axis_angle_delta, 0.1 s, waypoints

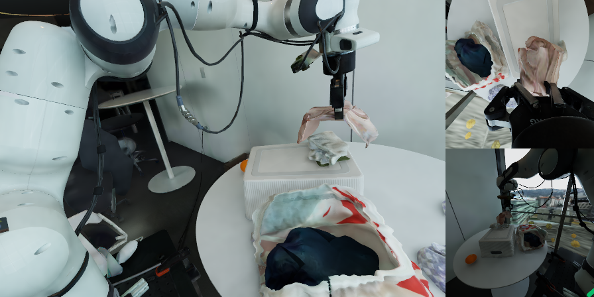R 735 9 338, 8 3 -100, 84 54 8, 62. Camera 188 -392 556, 36 85 -40, 87 -46 -20

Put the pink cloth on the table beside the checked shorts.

position: 3.0 -4.2 -0.3; rotation: 0.06 -0.13 -0.99 18.8; gripper: 2.2
